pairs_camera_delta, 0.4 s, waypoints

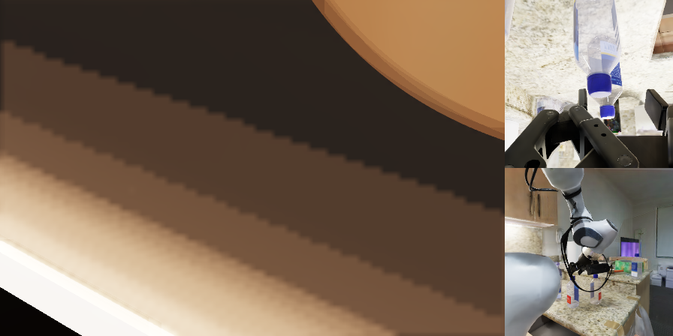R -48 -97 975, -48 88 0, 73 40 -55, 60. Camera 741, 0 -78 -63

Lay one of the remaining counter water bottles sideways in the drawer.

position x=-10 y=+1 z=+8 rotation rx=-6.7 ry=-6.6 rz=+5.3 grip=+6
